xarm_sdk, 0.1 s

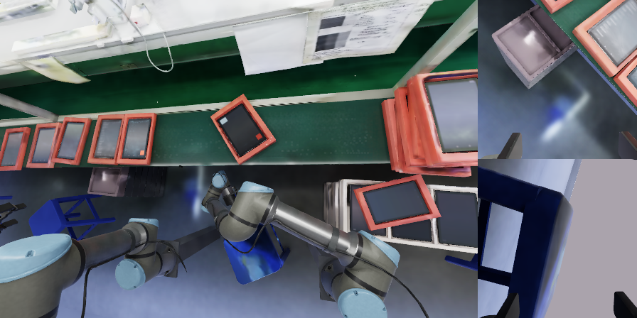R 166 70 -259, -87 -46 -17, -4 -29 96, 87. L 216 837 336, 34 7 -94, 71 -67 20, 88. Camera 312 -187 900, 19 23 -95, 3 -97 -23
right.set_servo_cartesian([165.7, 69.9, -259.0, 100.0, 13.6, -60.1])
right.set_gripper_position(847)
left.set_servo_cartesian([216.5, 836.7, 336.4, 167.8, -16.2, 50.0])
left.set_gripper_position(850)

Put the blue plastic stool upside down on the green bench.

right.set_servo_cartesian([171.1, 82.9, -288.7, 92.5, 4.6, -74.8])
left.set_servo_cartesian([216.5, 836.5, 336.4, 167.8, -16.1, 50.1])
